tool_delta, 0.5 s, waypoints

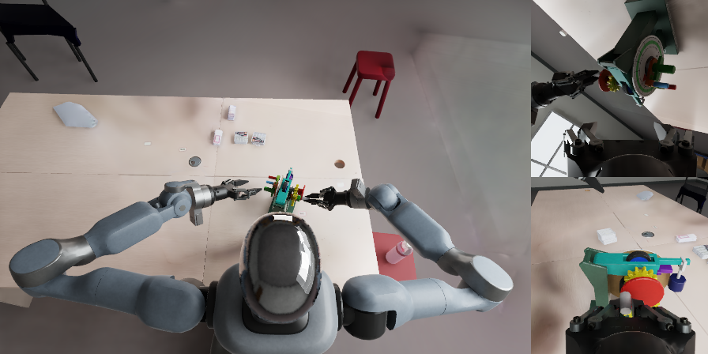R 173 1069 550, -80 54 26, 30 0 95, 15. L -31 957 546, 79 42 45, -61 45 65, 80. Camera 1247, 1 85 52, 100 -1 0

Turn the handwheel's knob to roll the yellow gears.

R490504505500500500485 L500500500500500500501
